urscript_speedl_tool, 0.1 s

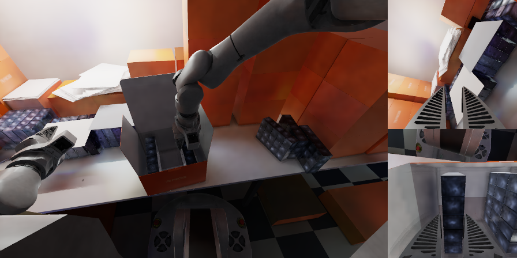R -35 541 444, -6 98 21, -97 0 -26, 52. L -479 398 385, -41 34 85, 45 88 -14, 36. Base. Head 0 44. Camera 682, 0 70 71, 100 1 0

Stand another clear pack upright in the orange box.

speedl(in_tool([-0.017, -0.020, -0.063, 0.04, -0.02, -0.02]), a=5) # right
rq_move(147) # right
speedl(in_tool([0.000, 0.000, 0.000, 0.00, 0.00, 0.00]), a=5) # left
rq_move(178) # left
set_base([0.000, 0.000, 0.00])
set_head([0.00, 0.00])
